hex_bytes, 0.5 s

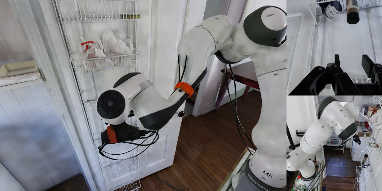R -116 427 508, -11 71 70, -99 1 -17, 44. Camera 647, 0 52 85, 100 0 0

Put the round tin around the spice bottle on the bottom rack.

45B6A55957C17F180F802
